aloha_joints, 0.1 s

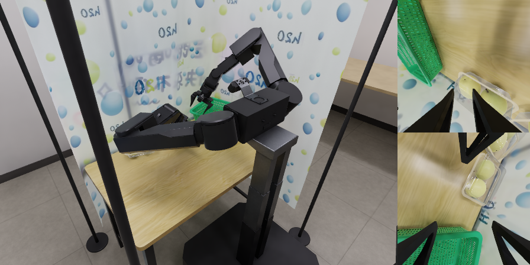R joints 60 157 -38 -100 -54 23 6, 454 -84 194, 21 41 -89, 82 41 39, 85. L joints 71 -37 -82 110 -35 -54 12, 425 47 130, 25 -55 -80, -5 82 -57, 28. Camera -484 703 864, 63 -53 -56, -65 -76 0
[1.240, -0.640, -1.423, 1.916, -0.615, -0.951, 0.216, 0.28, 1.050, 2.739, -0.658, -1.739, -0.947, 0.403, 0.111, 0.85]

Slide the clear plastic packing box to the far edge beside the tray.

[1.241, -0.650, -1.420, 1.925, -0.610, -0.953, 0.217, 0.29, 1.050, 2.739, -0.658, -1.739, -0.947, 0.403, 0.111, 0.84]
